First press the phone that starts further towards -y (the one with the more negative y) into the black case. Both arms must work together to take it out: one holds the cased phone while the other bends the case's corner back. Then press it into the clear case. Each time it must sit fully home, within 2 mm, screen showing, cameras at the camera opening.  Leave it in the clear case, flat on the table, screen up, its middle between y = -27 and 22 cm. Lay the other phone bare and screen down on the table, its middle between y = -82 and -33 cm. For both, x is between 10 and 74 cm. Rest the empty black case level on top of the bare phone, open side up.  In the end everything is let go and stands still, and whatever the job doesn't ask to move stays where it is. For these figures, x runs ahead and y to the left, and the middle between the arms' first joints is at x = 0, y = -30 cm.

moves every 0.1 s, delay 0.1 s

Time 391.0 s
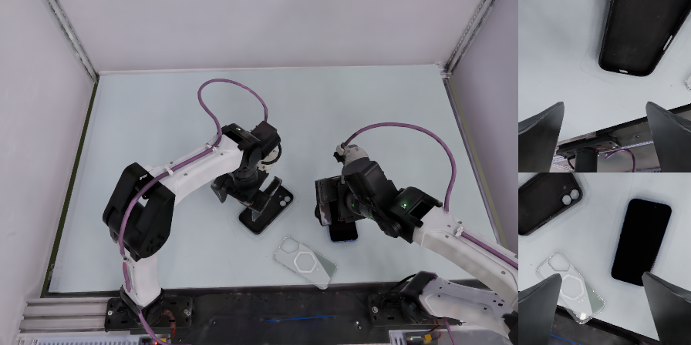C562 R542713342470580553594514532089 L485728348503600504586500449088

R485503486497483492500 L459488494508480498500
R485503485496483492500 L458489494508479497500
R486502486497483493500 L459491493507480498500
R486504486496483493500 L456492492507479498500
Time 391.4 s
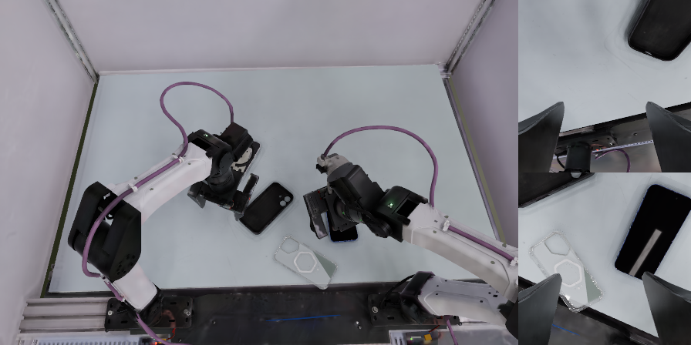C562 R538717337470585543588507546089 L473724345505599510593499464088

R486504485496483493500 L456491492507479498500
R486503486496483493500 L458494491506481499500
R484505484495481492500 L471496494505486500500
R483507482495479491500 L484501496503492501500
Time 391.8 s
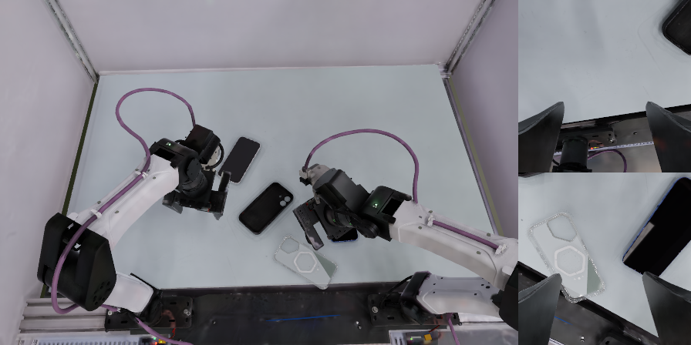C562 R535720333471589534580503559089 L462720342506598518598498481088

R481509479494477489500 L492505497500495502500
R481511477493476489500 L493507496499496502500
R483511478493478489500 L493507497499496502500
R485511481494480491500 L493507497499496502500
